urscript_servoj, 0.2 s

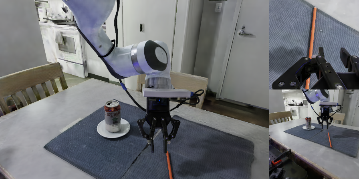R joints 4 39 -15 -100 -16 108 -39, 500 -189 83, -53 -34 -77, -57 82 3, 32. Camera 107 -361 487, 75 50 -43, 55 -83 0
servoj([0.0665, 0.6811, -0.2675, -1.7436, -0.2856, 1.8891, -0.6732])
rq_move(158)

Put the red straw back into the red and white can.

servoj([0.0540, 0.8044, -0.3018, -1.6031, -0.3092, 1.7773, -0.6516])
rq_move(179)
